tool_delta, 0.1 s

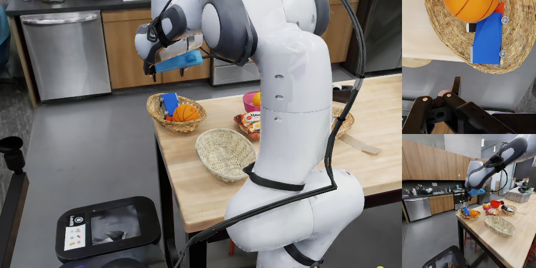R -107 551 1132, -7 92 39, -95 6 -30, 88. Camera 721, 0 56 83, 100 0 0

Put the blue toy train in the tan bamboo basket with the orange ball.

R501500497500500500501
